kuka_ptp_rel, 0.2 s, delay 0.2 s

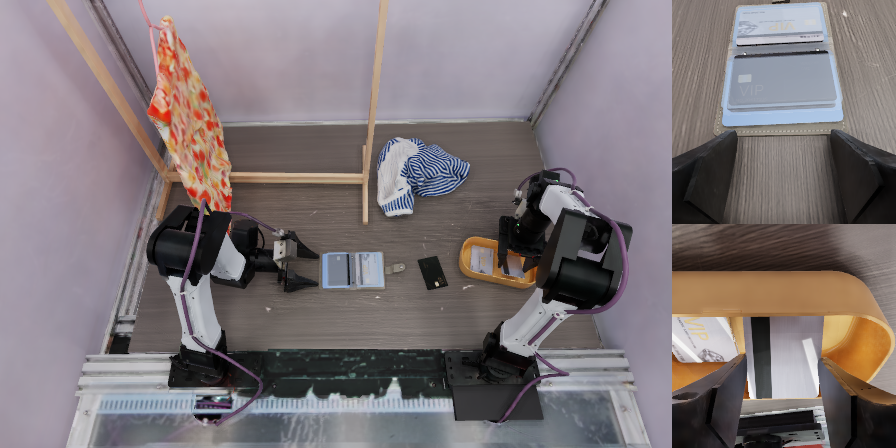R joints -20 100 61 -52 2 -6, 241 -398 42, -2 -3 -100, -23 -97 3, 53. L joints -12 113 25 49 74 40, 245 92 18, 1 -98 -18, -100 0 -2, 71. Camera -169 20 968, 50 1 -87, -1 -100 -2

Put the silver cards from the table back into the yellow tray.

R: PTP_REL {A1 0.07, A2 0.39, A3 -1.01, A4 1.35, A5 0.00, A6 0.06}
R: GRIP(41.7)
L: GRIP(70.4)
